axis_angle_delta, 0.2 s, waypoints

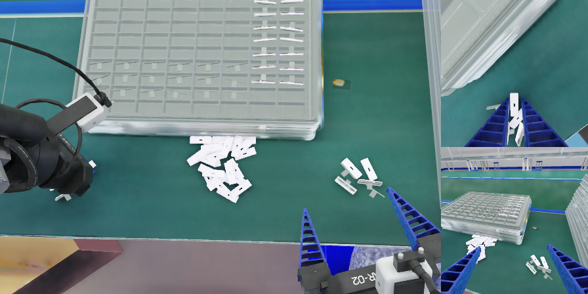R 240 -314 171, 92 26 -29, 27 -96 -3, 103. L 316 79 13, 15 -16 -98, -69 -72 1, 20. Camera 171 -204 715, 25 9 -97, 3 -100 -8

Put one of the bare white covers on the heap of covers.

left position: 0.1 0.1 -0.2; rotation: 0.81 -0.10 -0.58 0.5; gripper: 1.8
